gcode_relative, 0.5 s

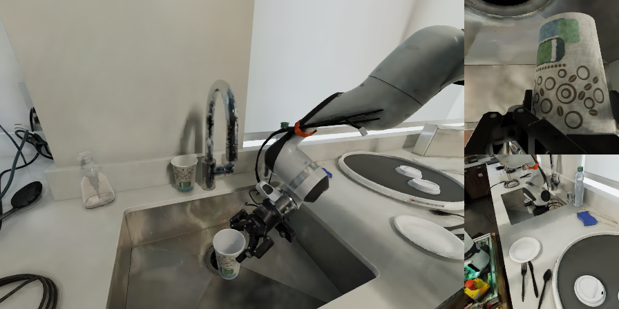R 458 396 -54, -13 85 -51, -99 -12 5, 78. Camera 122 550 395, 84 -36 -40, -37 -93 5

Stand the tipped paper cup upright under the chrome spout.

G91 G1 X0.4 Y-1.7 Z-16.4 A0.0 B0.0 C0.0 S78.4
